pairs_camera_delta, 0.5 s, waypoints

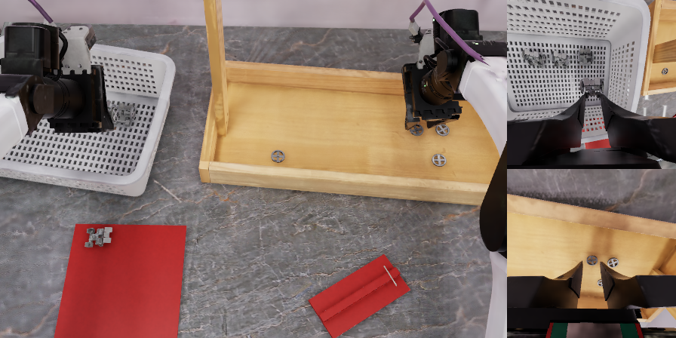R 303 -90 964, -2 9 100, 100 -7 3, 36. L -256 -78 870, 19 -11 98, 98 1 -19, 31. Camera 841, 0 -47 -88

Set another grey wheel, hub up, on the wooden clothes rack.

R: position x=+0 y=-1 z=-3 rotation rx=+0.2 ry=+0.0 rz=+0.2 grip=+1 | L: position x=-6 y=+27 z=+54 rotation rx=-1.1 ry=-7.0 rz=+7.5 grip=-31
